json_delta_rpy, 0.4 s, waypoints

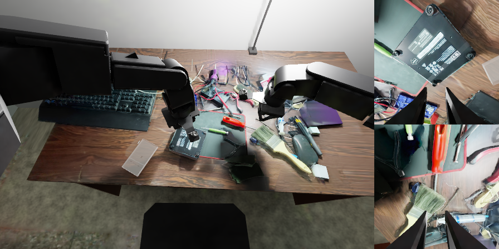R 537 -230 104, -1 -1 -100, 96 -27 0, 24. L 502 54 102, 5 -2 -100, -42 91 -4, 25. Base. Camera 218 27 603, 49 2 -87, 1 -100 -1

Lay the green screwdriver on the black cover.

{"right": {"position": {"x": -1.7, "y": 88.4, "z": -12.4}, "rotation": {"roll": 1.3, "pitch": -0.3, "yaw": 0.4}, "grip": 0.25}, "left": {"position": {"x": 1.6, "y": 107.9, "z": 9.4}, "rotation": {"roll": -0.2, "pitch": 0.2, "yaw": -0.4}, "grip": 0.26}, "base": {"forward": 0.0, "left": 0.0, "turn_left": -0.1}}
